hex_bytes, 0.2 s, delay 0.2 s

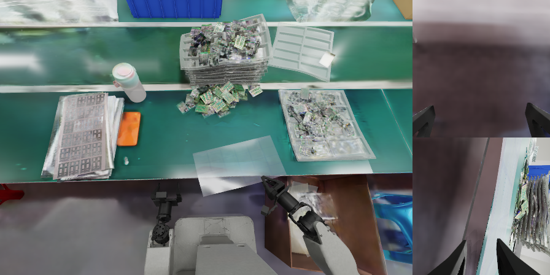R 261 709 77, -55 39 74, -23 -92 31, 29. L -166 842 65, -1 38 93, 100 -3 3, 89. Camera 715, 2 94 35, 100 -2 0

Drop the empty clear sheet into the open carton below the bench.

7FF8137FF7EB80580BFFF80080080080080080001F
